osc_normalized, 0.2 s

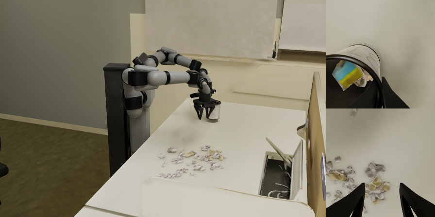R 391 -154 153, -1 0 -100, 83 56 -1, 44. L 404 168 109, 2 -21 -98, -99 -13 1, 5. Base. Camera 393 -1880 823, -11 93 -34, 99 12 0

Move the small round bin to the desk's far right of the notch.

[0.000, 0.000, 0.000, 0.000, 0.000, 0.000, 0.03, 0.276, -0.060, 0.011, 0.005, -0.009, 0.085, 0.98, 0.000, 0.000, 0.000]
